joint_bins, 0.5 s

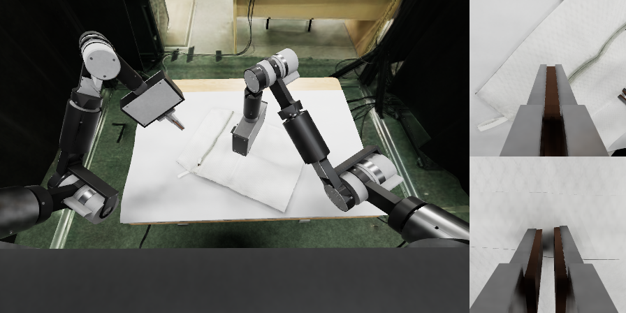R joints 146 -110 -116 -63 12 121 -28, 522 -50 19, 0 0 -100, 90 -43 1, 6. L joints -122 -99 123 -106 -35 118 -79, 564 161 93, 0 -42 -91, 39 -84 39, 0. Torso joints 483. Base. Head 0 60. Camera 136 0 650, 50 -1 -87, 0 -100 1

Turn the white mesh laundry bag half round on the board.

126 130 132 124 125 130 196 0 125 128 135 135 126 120 103 0 128 128 128 128 128 128
